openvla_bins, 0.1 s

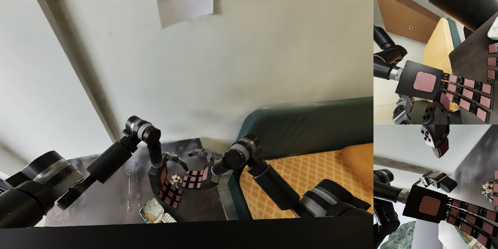R 4 184 809, -27 -45 85, -63 75 19, 117, tips -37 84 168, 71 208 224, 67 235 199, 65 257 169. L -7 254 775, 55 0 84, -16 -98 10, 117, tips -34 -91 164, 56 -218 212, 51 -241 184, 49 -259 151. Base. Camera 924, 1 -69 -73

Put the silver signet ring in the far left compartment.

126 131 125 128 128 128 255 128 128 128 128 128 128 128 128 128 128 128 128 126 131 125 128 128 128 246 128 128 128 128 128 128 128 128 128 128 128 128 128 128 128
